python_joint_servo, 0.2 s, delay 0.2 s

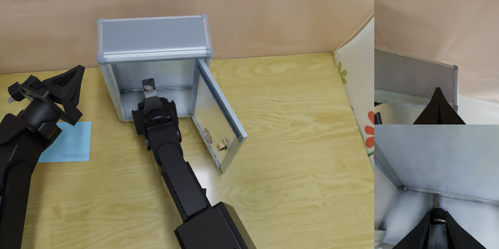R joints -41 0 34 -43 -23 -9 24, 663 -65 35, 80 18 -58, 22 -97 0, 20. L joints 32 -1 -9 75 113 23 -18, 638 61 233, 84 -54 0, 15 24 96, 0. Camera 308 -105 764, 37 -6 -93, -6 -100 5
right.servo_j([-0.711, 0.007, 0.586, -0.743, -0.410, -0.153, 0.422])
right.gripper.move(0.020)
left.servo_j([0.561, -0.023, -0.153, 1.313, 1.968, 0.400, -0.321])
left.gripper.move(0.000)

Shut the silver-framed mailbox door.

right.servo_j([-0.708, -0.001, 0.589, -0.743, -0.407, -0.162, 0.421])
right.gripper.move(0.036)
left.gripper.move(0.001)
